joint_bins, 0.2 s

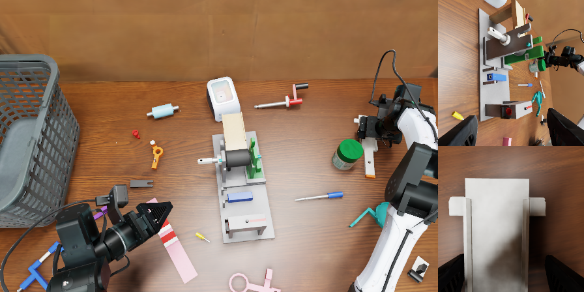R joints -23 143 116 -46 -4 -12, 519 -457 15, 33 -6 -94, -20 -98 0, 71. L joints 16 38 30 -37 51 -31, 219 170 203, 62 -64 -45, 4 -54 84, 60. Camera 20 36 866, 48 0 -88, -2 -100 -1

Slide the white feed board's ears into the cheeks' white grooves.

128 129 129 128 128 128 187 128 128 128 128 128 128 154
